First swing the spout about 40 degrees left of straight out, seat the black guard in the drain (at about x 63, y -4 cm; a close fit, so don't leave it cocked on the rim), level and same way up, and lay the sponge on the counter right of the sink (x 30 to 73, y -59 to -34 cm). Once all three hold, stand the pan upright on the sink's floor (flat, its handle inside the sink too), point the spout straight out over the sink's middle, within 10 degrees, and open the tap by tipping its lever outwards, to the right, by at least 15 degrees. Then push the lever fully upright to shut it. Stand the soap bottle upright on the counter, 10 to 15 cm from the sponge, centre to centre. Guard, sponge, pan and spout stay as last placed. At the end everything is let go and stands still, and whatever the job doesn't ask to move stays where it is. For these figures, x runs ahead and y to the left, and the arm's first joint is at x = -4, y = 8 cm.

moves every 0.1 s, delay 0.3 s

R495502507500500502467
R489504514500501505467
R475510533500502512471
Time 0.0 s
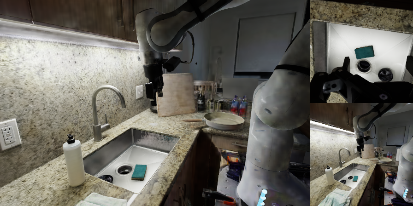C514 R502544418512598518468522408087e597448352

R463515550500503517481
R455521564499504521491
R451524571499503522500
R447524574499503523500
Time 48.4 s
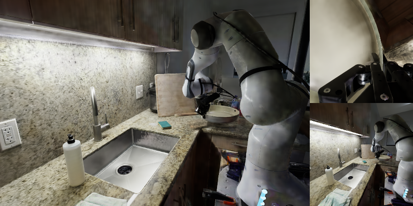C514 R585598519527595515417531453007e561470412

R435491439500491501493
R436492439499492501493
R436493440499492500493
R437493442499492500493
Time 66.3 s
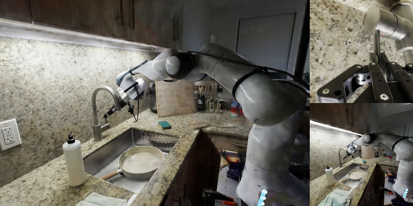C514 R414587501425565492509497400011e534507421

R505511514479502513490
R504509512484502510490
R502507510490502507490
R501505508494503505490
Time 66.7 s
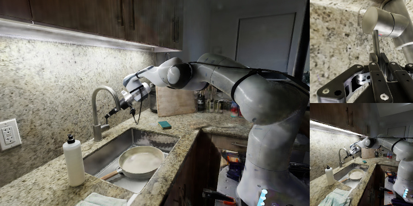C514 R415588503419555478511477403011e537519425

R501504507497503503490
R501504507498503503490
R501504507499503503490
R501503507499503502490
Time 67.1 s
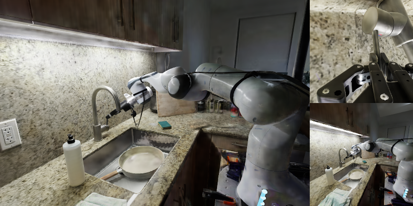C514 R416590504417548473512468406011e538529427

R500503506499503502490
R500503506
R500502506
R500502505
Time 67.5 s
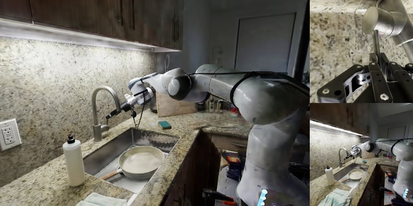C514 R416590504416546472512466407011e538531427

R500502505
R500502505
R500502505
R500502505
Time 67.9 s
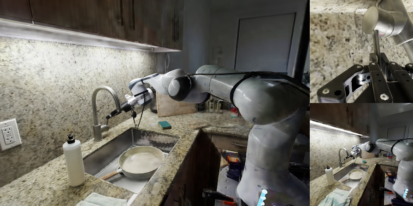C514 R416590504415545472512465407011e538531427

R500502505
R500502505
R500502505
R500502505
R500500504505502498490
R499499502508502497490
R498496498517502492490
R496493494525502488490
R497490489529501486490
R498490486530501484490
R498491486528501486490
R499493486524501488490
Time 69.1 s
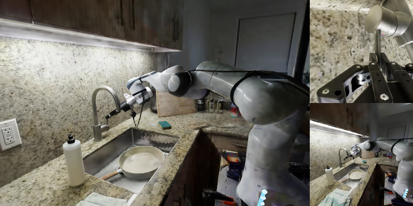C514 R415590504417550477511474404011e537525426

R500494487520500490490
R501496488517500492490
R502497490513499494490
R503498491510499495490
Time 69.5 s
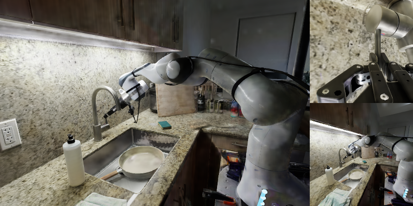C514 R413587502422562490508493401011e535511422

R503499492508498496490
R503499491507498496490
R503498491507497496524
R503499491507497496524
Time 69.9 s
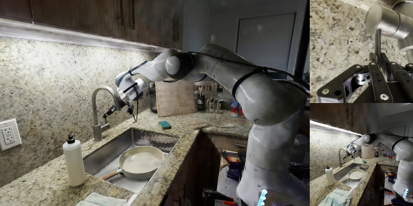C514 R413587502424565495506499400011e534506420

R503499491507497496524
R506498492504499496515
R510499496501499497506
R513501498
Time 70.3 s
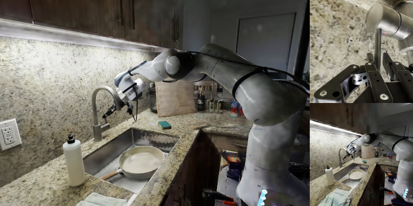C514 R412587501425566497507503400025e533506419

R512505499
R507506498
R503505497
R498502497
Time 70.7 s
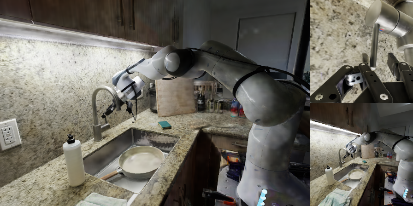C514 R412585500426568499508507401036e533503418

R496499497
R496498499
R496498500
R497498501
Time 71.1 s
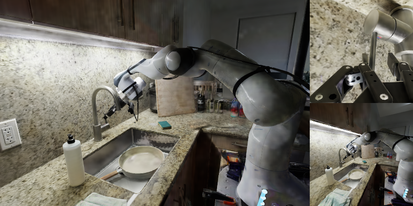C514 R415587500427569498508506400036e533502418

R497498502
R497498502
R498499502
R498500502
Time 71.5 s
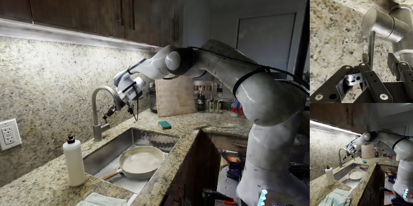C514 R414587499427568497508505400036e534502418

R499501502
R499502502
R499502501
R499503501
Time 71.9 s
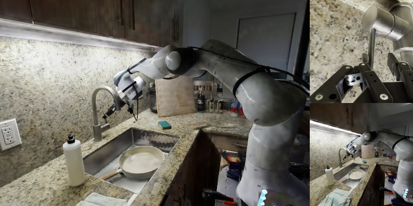C514 R414586499427568497508505400036e534502418

R499503501
R499502501
R499501501
hold
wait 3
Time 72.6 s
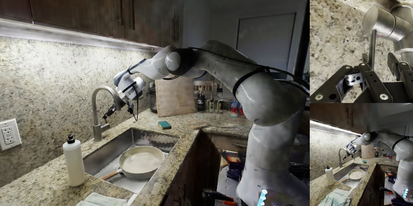C514 R414586499426568497508505400036e534502418

hold
R507494500
R513488500
R533474499500502499500
R551460496500502498500
R571454487498505495540
R584453478497508492540
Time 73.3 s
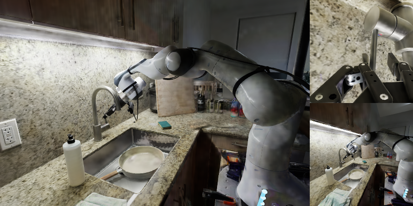C514 R414586501426567498508505400036e535501418

R594461465496513488540
R601470456494517485539
R602478450494521483530
R601481446494523481520
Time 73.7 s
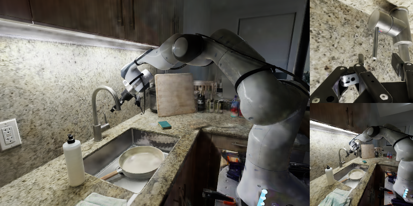C514 R429574503428570501504505400052e542487416

R590482439495524481511
R579480433495525482500
R560478422496525485500
R545477415496525487500
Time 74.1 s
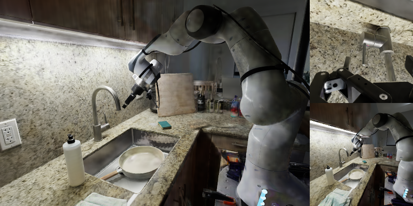C514 R452568494440580507489500401086e551468403

R528477408497522490500
R516478406498519492500
R505481407499513495500
R498483410499509497500
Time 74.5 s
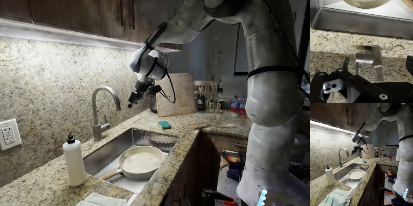C514 R463564477455588513471499404087e558456388

R490486414499504499500
R484488416499500500500
R478491418500496500500
R475493420500494500500
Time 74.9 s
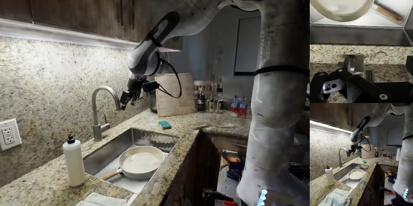C514 R461559447466593515460501408087e566450373

R471496423500493501500
R468498426499492501500
R462501430499492501500
R455504435500492502500
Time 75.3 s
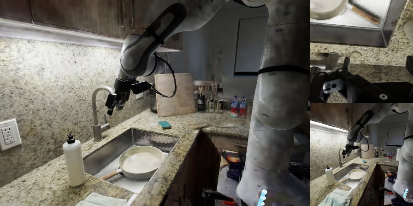C514 R450557422465593513467501405087e568448367

R453508446500494502500
R453511455499495502500
R461510470499497502500
R469508482
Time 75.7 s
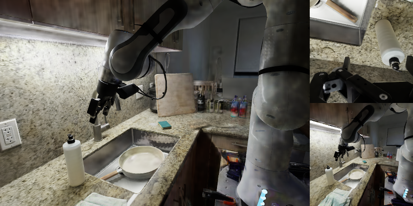C514 R439557399464593509479501402087e565449365

R480504493
R488501498499502503500
R493499500499502503500
R496497500499502503500
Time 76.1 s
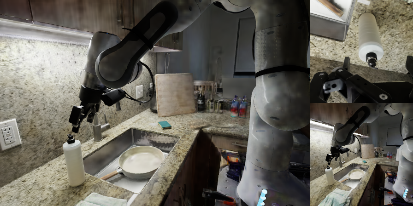C514 R429560388464593507485501401087e558451367

R498497500499502502500
R498497500499502502500
R499498500499502502500
hold
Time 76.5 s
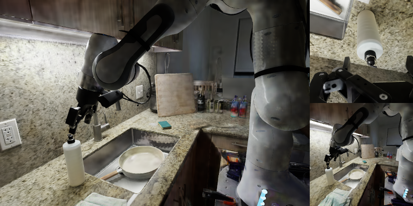C514 R427561388463593506485501401087e556452368

hold
R502500500
R503501499
R503501499
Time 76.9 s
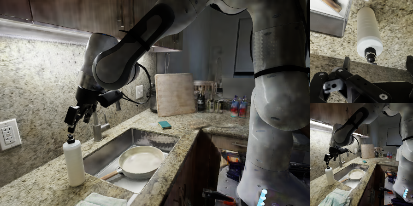C514 R426560388462592507484500401087e556452368

R503501499
R502500500
R502500500
hold
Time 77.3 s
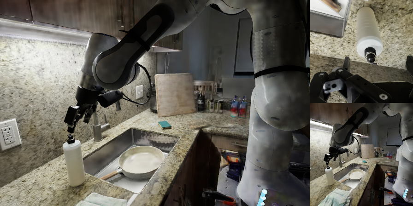C514 R426560388461592506483500401087e556452368

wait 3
R495506502
R490514504
R482531506
R474547507501500500500
R470555507
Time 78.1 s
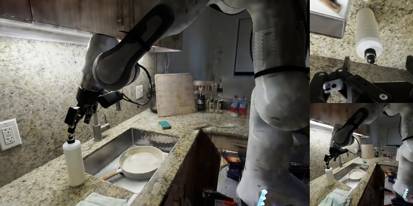C514 R426561388461592506483499401087e555453368

R468556507
R470546506
R473535505
R478521504
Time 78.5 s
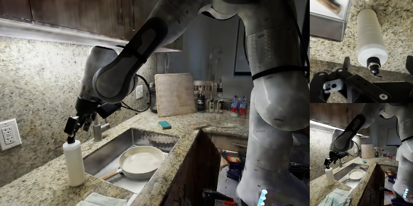C514 R423571389461592506483500401087e548456370

R483511504
R487505503501500500460
R490502503501500500460
R491503503501500500460
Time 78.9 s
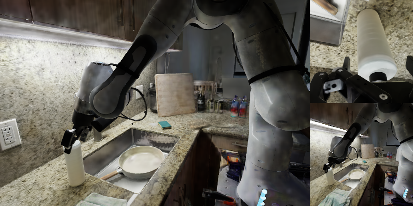C514 R419581390461592506483499401087e540461373

R492503503501500500460
R493504503501501500460
R495505502500501499460
R498505502500500499460
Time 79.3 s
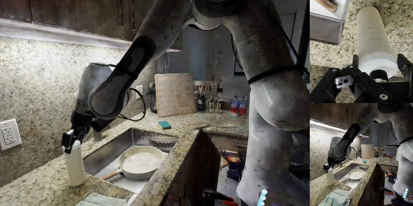C514 R417581390461592506483499401062e539462373

R500505501500500499460
R502505501
R503505501
R504505501
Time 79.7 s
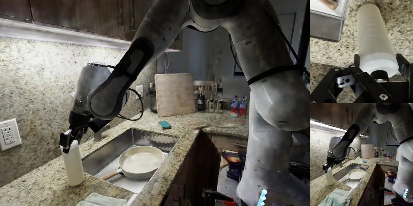C514 R415581390460591507483500402060e538463374

R504505500
R504496500
R504488500
R504472500
R504456500
R504451499
R503449497
